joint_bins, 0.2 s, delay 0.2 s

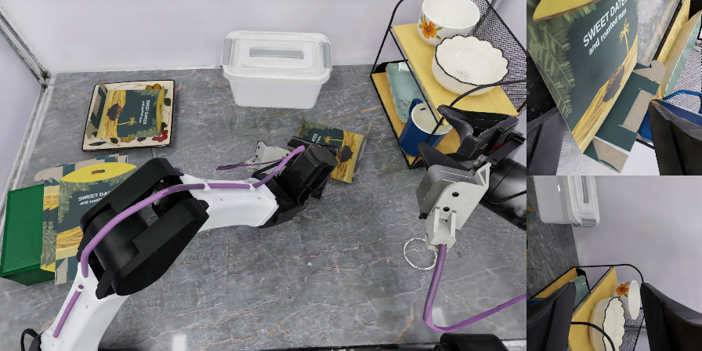R joints 0 41 50 -26 -39 -80, 268 -225 337, 75 63 -21, 37 -13 92, 56. L joints -53 133 83 12 -28 -107, 405 -140 40, 79 -27 -55, 50 -23 84, 65. Camera -2 -8 707, 49 1 -87, 0 -100 -1

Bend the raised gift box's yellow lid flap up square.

128 128 128 128 128 128 169 127 126 130 115 130 125 199
